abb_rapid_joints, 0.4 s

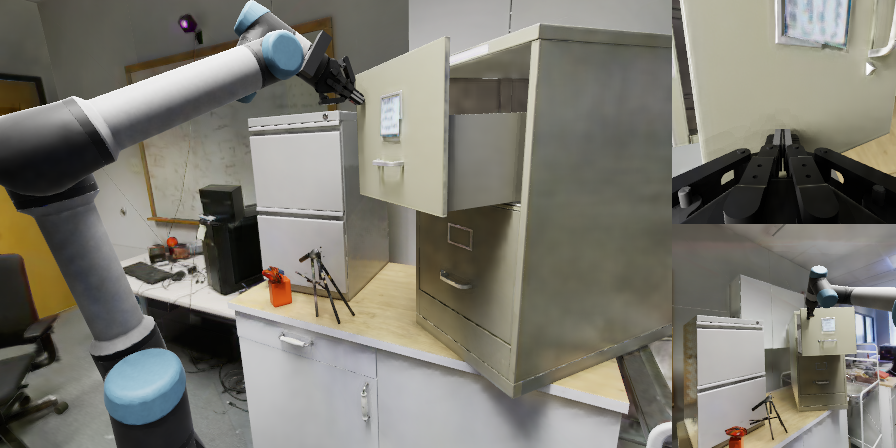R joints -200 -100 78 -124 -103 98, 542 -117 688, 68 -49 -55, -44 32 -84, 1. Camera -245 -558 594, 81 54 -23, 54 -84 -5
MoveAbsJ [-200.2,-99.7,77.9,-124.2,-102.9,98.4], vmax, fine, tool0;
g_MoveTo 1.3;

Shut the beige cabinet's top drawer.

MoveAbsJ [-201.6,-96.0,74.8,-125.0,-101.8,97.6], vmax, fine, tool0;
g_MoveTo 0.2;
